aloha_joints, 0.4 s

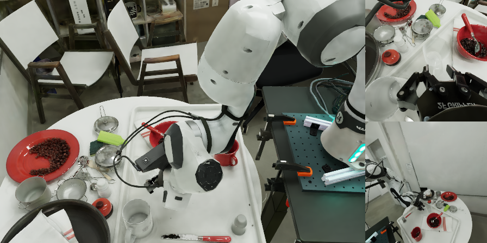R joints 26 52 -13 -113 -97 154 -22, 571 56 81, 45 -45 -77, -71 -71 0, 52. Camera 461 573 875, 3 -70 -71, -100 -5 0
[0.445, 0.906, -0.223, -1.973, -1.696, 2.685, -0.380, 0.62]

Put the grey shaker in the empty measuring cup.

[0.471, 0.784, -0.213, -2.085, -1.623, 2.671, -0.434, 0.62]
